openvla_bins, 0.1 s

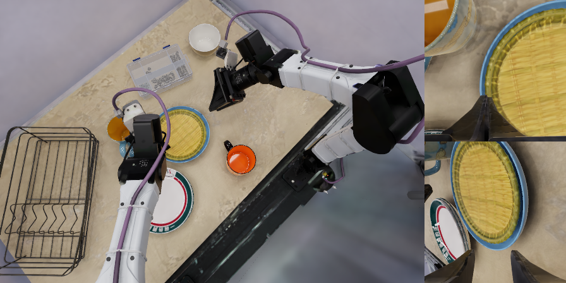R 10 -109 704, -78 28 56, 54 -15 83, 35. L -182 5 696, -34 -33 88, 84 -52 13, 0. Camera 767, -1 -24 -97

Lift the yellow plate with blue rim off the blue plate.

128 128 128 128 128 128 103 128 128 132 129 128 128 0
